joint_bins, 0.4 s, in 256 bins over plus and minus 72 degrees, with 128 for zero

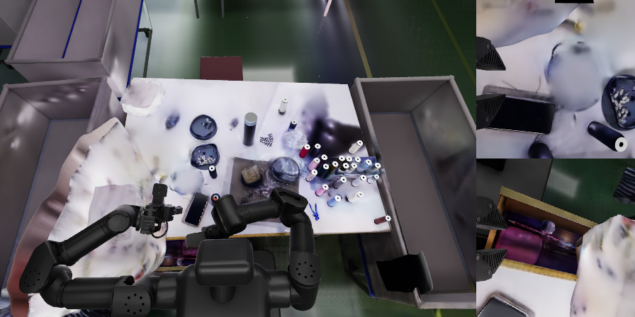R joints -58 -16 73 -130 -81 87 -13, 163 121 288, -13 42 -90, 96 26 -2, 26. L joints -110 90 -108 -145 151 40 71, 307 229 380, 30 -5 -95, -18 -98 0, 31. Camera 64 -36 1487, 39 -2 -92, -4 -100 1

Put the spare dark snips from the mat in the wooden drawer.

90 107 152 119 168 91 197 79 128 128 128 128 128 128 128 74
